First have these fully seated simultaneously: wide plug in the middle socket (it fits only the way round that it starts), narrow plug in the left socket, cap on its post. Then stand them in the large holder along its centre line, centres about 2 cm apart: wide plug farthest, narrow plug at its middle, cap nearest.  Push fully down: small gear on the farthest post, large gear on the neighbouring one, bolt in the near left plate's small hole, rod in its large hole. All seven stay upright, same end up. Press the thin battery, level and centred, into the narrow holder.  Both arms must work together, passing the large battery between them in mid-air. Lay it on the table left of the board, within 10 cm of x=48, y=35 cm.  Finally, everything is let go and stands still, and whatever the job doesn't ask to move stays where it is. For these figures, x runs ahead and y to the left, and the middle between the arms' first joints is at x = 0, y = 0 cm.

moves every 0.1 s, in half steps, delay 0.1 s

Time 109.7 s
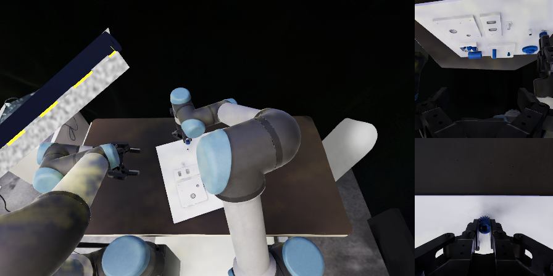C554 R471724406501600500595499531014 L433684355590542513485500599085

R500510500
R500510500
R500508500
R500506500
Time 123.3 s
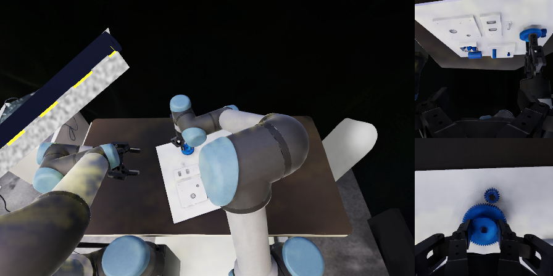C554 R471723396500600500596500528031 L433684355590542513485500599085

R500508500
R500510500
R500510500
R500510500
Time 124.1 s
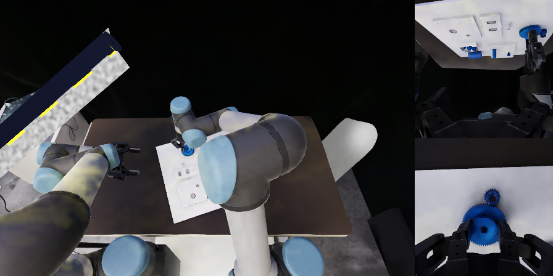C554 R471725395500600500596500528031 L433684355590542513485500599085

R500504500
hold
hold
hold
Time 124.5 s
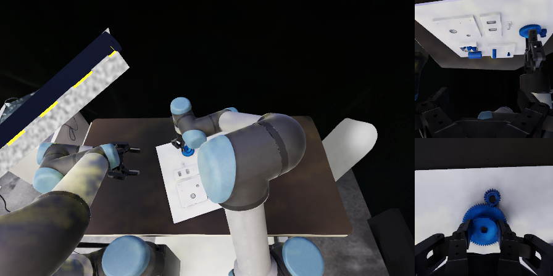C554 R471726395500600500596500528031 L433684355590542513485500599085

R500500500500500500514
R500500500500500500508
R500500500500500500508
R500500500500500500508
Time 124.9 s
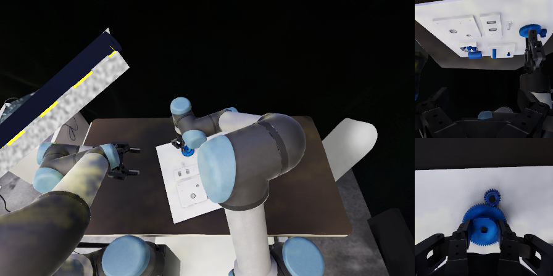C554 R471726395500600500596500528033 L433684355590542513485500599085

R500492500
R500484500
R500484500
R500476500
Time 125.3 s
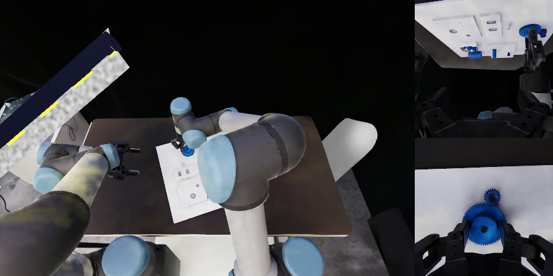C554 R471726395500600499596500528039 L433684355590542513485500599085

R500470503
R499472504
R498476506
R498480506
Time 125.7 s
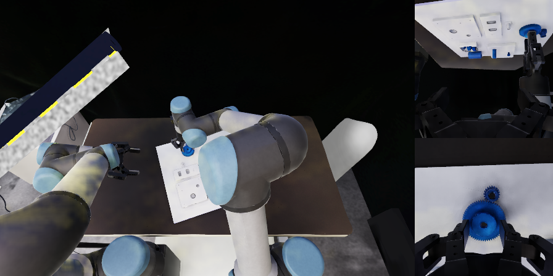C554 R472724395501600499596500528039 L433684355590542513485500599085

R498484506
R498486506
R498488506
R498490506
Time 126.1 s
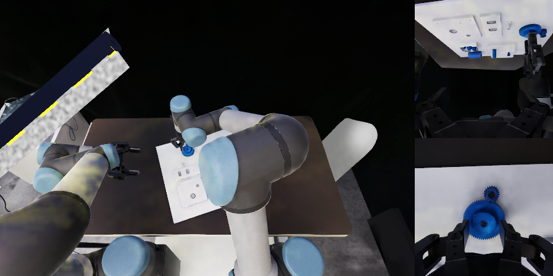C554 R471723395501600499596500528039 L433684355590542513485500599085

R499492504
R500496503
hold
hold
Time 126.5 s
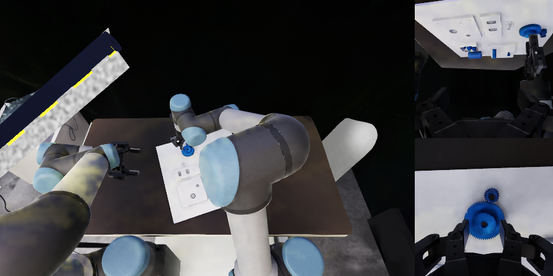C554 R471722396500600500596500528039 L433684355590542513485500599085

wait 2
R525496492
R587480471
R661464437500496500500
R720456398
R688464407
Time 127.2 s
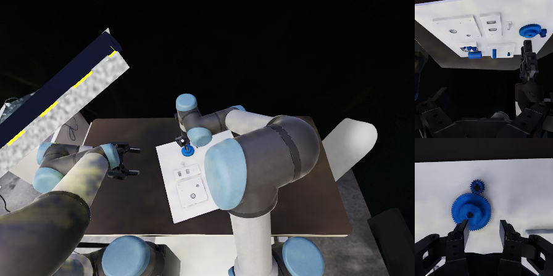C554 R483719392500600500596500529039 L433684355590542513485500599085

R687474390500494500500
R646486401
R603492425
R564498449
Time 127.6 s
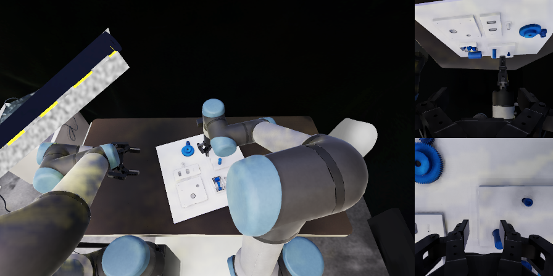C554 R503715381500600500595500530039 L433684355590542513485500599085

R534500469
R517502483
R508504491
R505504494
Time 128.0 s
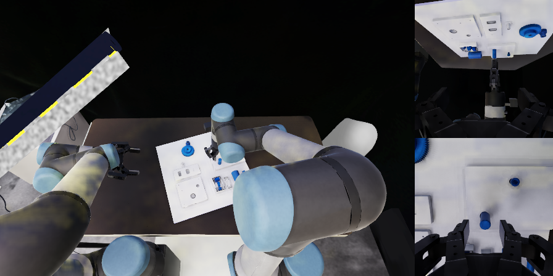C554 R509715377500600500595500531039 L433684355590542513485500599085

R501504496
hold
hold
hold
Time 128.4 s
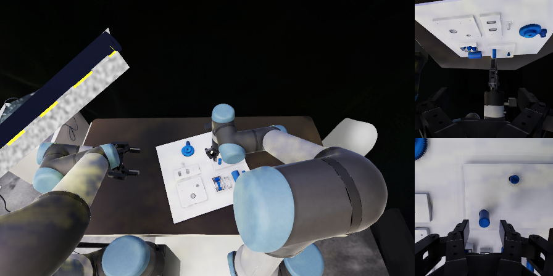C554 R509715376500600500595500531039 L433684355590542513485500599085

hold
R499514502
R499540504
R497554503
R499550502
R500536500
R498522499
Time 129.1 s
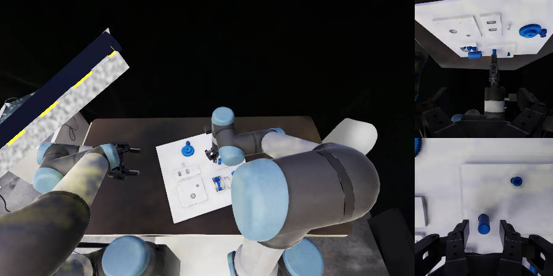C554 R509720377500600500595500531039 L433684355590542513485500599085

R498512499
R498508499
R498506499
R498504499
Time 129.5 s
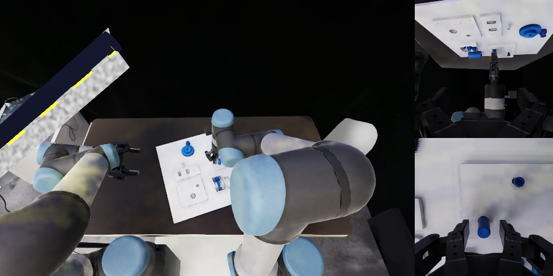C554 R509722377500600500595500531039 L433684355590542513485500599085

hold
hold
hold
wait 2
R502498501500500500461
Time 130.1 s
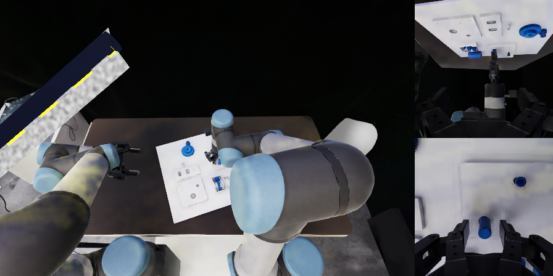C554 R509722377500600500595500531039 L433684355590542513485500599085

R502498501500500500461
R502498501500500500461
hold
R502498501500500500475
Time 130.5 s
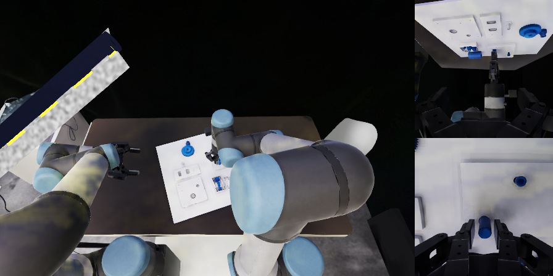C554 R509722377500600500595500531020 L433684355590542513485500599085

R502498501500500500486
R502498501500500500486
R502498501500500500486
R500494503
R499492502
R499488502
R499488502
